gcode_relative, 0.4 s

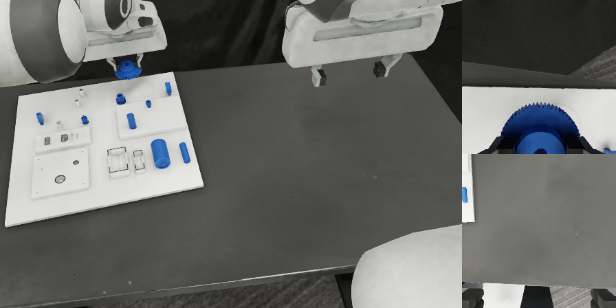R 334 -242 320, 1 -2 -100, 2 -100 2, 78. L 747 113 80, 3 1 -100, 10 -99 0, 33. Camera -122 5 700, 66 -11 -75, -17 -99 0

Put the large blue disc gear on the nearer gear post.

T2 G91 G1 X-12.3 Y44.3 Z0.8 A0.0 B0.1 C0.1 S28.9
